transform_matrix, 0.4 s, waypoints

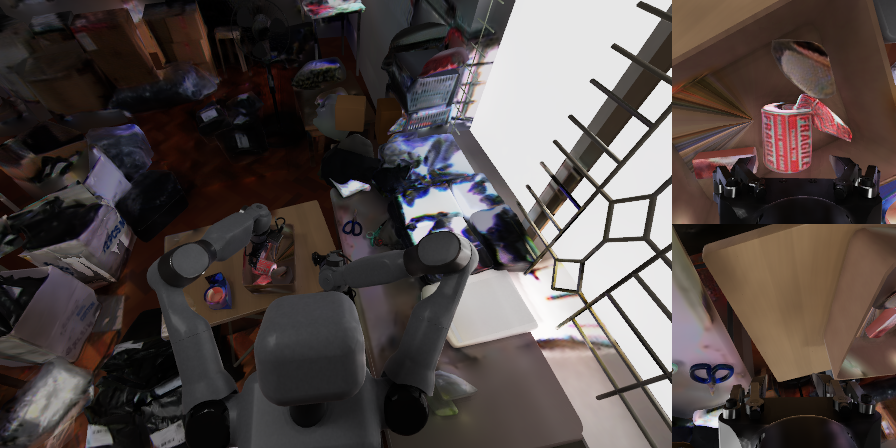R 566 -57 189, 75 10 -65, -1 99 14, 51. L 610 205 108, 7 17 -98, -90 44 1, 82. Camera -124 -65 1223, 62 -4 -78, -9 -100 -2
right matrix: -0.658 -0.010 0.753 0.566 0.101 0.990 0.101 -0.057 -0.746 0.142 -0.650 0.189; gripper: 0.051
left matrix: -0.432 -0.900 0.067 0.610 -0.884 0.437 0.169 0.205 -0.182 0.014 -0.983 0.108; gripper: 0.082

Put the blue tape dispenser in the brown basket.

right matrix: -0.659 -0.009 0.752 0.566 0.102 0.990 0.101 -0.057 -0.745 0.143 -0.651 0.189; gripper: 0.050
left matrix: -0.602 -0.784 0.151 0.568 -0.773 0.619 0.138 0.227 -0.202 -0.034 -0.979 0.150; gripper: 0.041
